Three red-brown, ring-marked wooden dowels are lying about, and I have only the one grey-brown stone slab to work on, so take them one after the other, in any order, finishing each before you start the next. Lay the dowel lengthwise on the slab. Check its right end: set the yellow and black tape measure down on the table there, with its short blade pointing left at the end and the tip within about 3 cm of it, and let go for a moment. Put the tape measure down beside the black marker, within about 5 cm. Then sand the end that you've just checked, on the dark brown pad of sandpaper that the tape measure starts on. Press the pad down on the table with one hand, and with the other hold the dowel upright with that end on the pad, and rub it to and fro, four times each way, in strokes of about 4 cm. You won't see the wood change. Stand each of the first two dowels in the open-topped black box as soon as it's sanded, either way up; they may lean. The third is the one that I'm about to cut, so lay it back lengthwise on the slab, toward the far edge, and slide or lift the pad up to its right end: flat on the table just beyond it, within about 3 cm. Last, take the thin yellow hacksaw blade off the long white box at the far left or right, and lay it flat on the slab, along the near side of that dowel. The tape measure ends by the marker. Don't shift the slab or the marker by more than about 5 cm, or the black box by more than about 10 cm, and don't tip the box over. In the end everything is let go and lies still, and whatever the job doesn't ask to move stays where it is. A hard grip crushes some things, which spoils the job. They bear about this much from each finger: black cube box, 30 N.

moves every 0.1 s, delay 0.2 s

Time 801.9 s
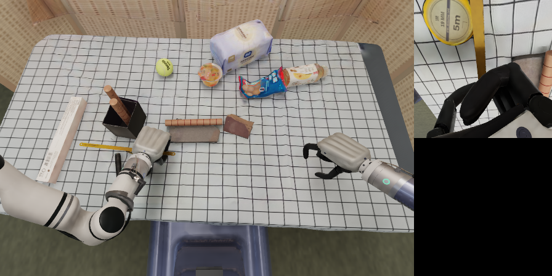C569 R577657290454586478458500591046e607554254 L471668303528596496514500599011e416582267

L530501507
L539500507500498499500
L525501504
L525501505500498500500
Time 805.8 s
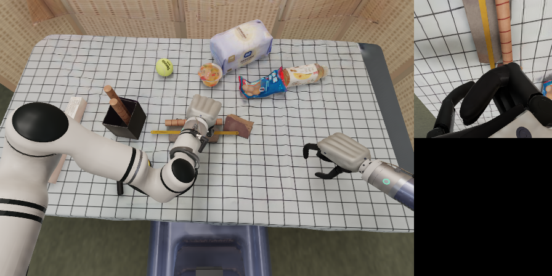C569 R577657290454586478458500591046e607554254 L501654321528596494522500598024e442570278

L495496501
hold
hold
hold
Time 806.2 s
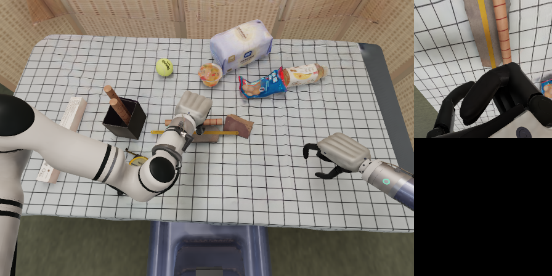C569 R577657290454586478458500591046e607554254 L498651321528596493524500597024e436566278

hold
hold
hold
hold
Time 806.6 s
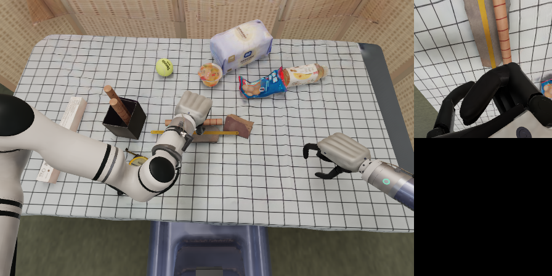C569 R577657290454586478458500591046e607554254 L498651321528596493524500597024e436566278

hold
hold
hold
hold
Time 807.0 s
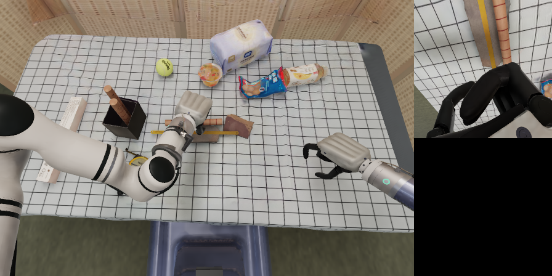C569 R577657290454586478458500591046e607554254 L498651321528596493524500597024e436566278

hold
hold
hold
hold
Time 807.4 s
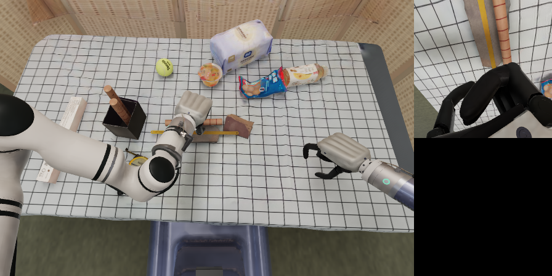C569 R577657290454586478458500591046e607554254 L498651321528596493524500597024e436566278

done
